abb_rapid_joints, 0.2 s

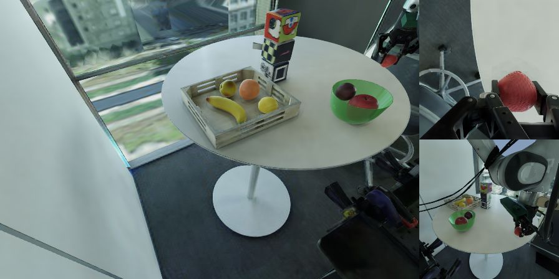R joints -19 30 -17 -107 12 137 4, 527 -365 55, 0 -1 -100, 70 72 -1, 41. Camera 162 535 449, 63 -26 -73, -45 -89 -7
MoveAbsJ [-18.9,30.3,-16.9,-107.2,11.7,137.0,3.5], vmax, fine, tool0;
g_MoveTo 41.1;

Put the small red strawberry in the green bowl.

MoveAbsJ [-13.3,20.3,-19.2,-116.6,9.7,136.4,14.2], vmax, fine, tool0;
g_MoveTo 0.8;
